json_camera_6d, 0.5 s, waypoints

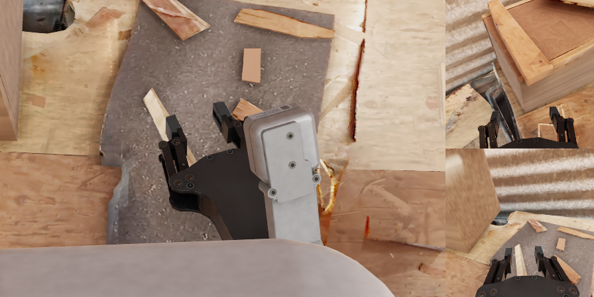R -19 -18 893, -37 -71 60, 93 -27 26, 33. L -455 -69 802, 29 -35 89, 94 30 -19, 72. Camera 842, 0 -51 -86
{"right": {"position": [-0.019, -0.018, 0.893], "rotation": [0.023, -0.654, -0.756, 0.927, -0.269, 0.261], "gripper": 0.033}, "left": {"position": [-0.455, -0.069, 0.802], "rotation": [0.198, -0.886, -0.419, 0.936, 0.298, -0.188], "gripper": 0.072}}

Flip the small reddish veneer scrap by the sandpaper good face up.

{"right": {"position": [0.025, -0.076, 0.992], "rotation": [0.079, -0.852, -0.518, 0.997, 0.071, 0.036], "gripper": 0.029}, "left": {"position": [-0.455, -0.069, 0.802], "rotation": [0.198, -0.886, -0.419, 0.936, 0.298, -0.188], "gripper": 0.072}}
